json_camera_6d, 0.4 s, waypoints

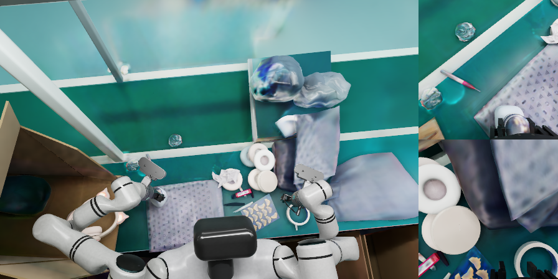R 319 249 1174, 1 29 96, 92 36 -12, 41. L -202 206 1143, 11 20 97, 82 54 -20, 40. Camera 1272, -1 -34 -94
{"right": {"position": [0.319, 0.249, 1.174], "rotation": [0.382, -0.885, 0.267, 0.924, 0.363, -0.122], "gripper": 0.041}, "left": {"position": [-0.202, 0.206, 1.143], "rotation": [0.561, -0.821, 0.101, 0.820, 0.536, -0.201], "gripper": 0.040}}

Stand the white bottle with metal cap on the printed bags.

{"right": {"position": [0.319, 0.261, 1.180], "rotation": [0.404, -0.867, 0.291, 0.915, 0.381, -0.134], "gripper": 0.040}, "left": {"position": [-0.202, 0.206, 1.143], "rotation": [0.558, -0.823, 0.105, 0.823, 0.532, -0.200], "gripper": 0.000}}
